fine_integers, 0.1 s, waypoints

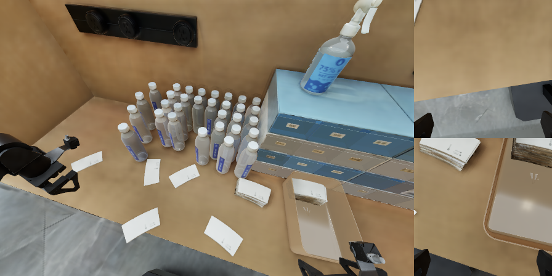R 489 -314 146, 56 14 -82, 25 -97 0, 94. L 523 409 130, 0 0 -100, -21 -98 0, 94. Base. Camera 448 -44 571, 61 12 -78, 22 -97 3
48912,-31361,14605,-29022,-3745,-9180,9440,52306,40900,12961,-31223,3280,-69,9446,0,0,0

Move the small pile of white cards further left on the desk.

48928,-31393,14612,-29029,-3740,-9208,9460,52352,40826,13002,-31193,3364,-125,9487,1471,448,-78
